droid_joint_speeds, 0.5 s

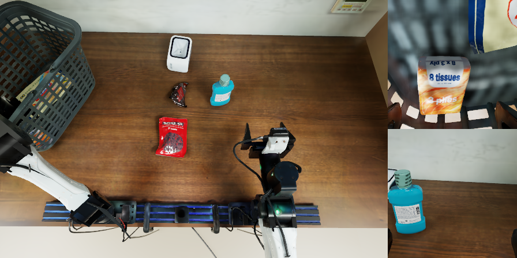R joints 1 0 2 -7 0 0, 243 -243 182, 100 1 -9, 2 -100 4, 96. L joints 46 124 107 -83 2 -8, 262 518 97, -11 -16 -98, 82 -58 1, 77. Camera -29 -26 843, 37 -1 -93, 1 -100 1

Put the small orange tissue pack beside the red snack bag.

[0.00, 0.00, 0.00, 0.00, 0.00, 0.00, 0.00, 0.02, -0.02, -0.18, 0.14, -0.02, 0.07, 0.21]
